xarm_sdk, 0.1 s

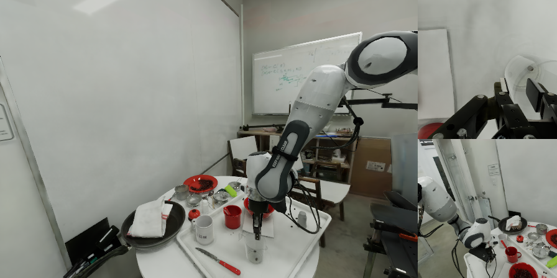R 561 1 86, -4 11 -99, -19 97 12, 25. Camera 392 565 649, 54 -80 -25, -84 -55 -6
arm.set_servo_cartesian([560.6, 0.8, 86.3, 173.2, -1.0, -168.7])
arm.set_gripper_position(256)

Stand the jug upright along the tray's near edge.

arm.set_servo_cartesian([567.1, -1.0, 77.7, 173.5, -0.3, -168.2])
arm.set_gripper_position(2)
